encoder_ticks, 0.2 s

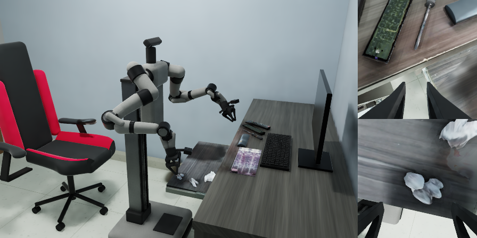R joints 44 59 31 -144 60 72 7, 303 -298 49, 27 8 -96, 23 -97 -2, 80. L joints 18 38 16 -141 18 68 -28, 493 250 165, 62 -28 -73, -41 -91 0, 25. Torso joints 700. Base. Camera 829 -1690 877, -33 88 -34, 94 35 0
2552,2717,2399,411,2729,2866,2129,80,2250,2482,2232,442,2252,2818,1728,25,700,0,0,2048

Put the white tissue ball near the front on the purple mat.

2534,2715,2355,427,2684,2848,2130,80,2250,2482,2232,442,2252,2818,1728,26,700,0,0,2048
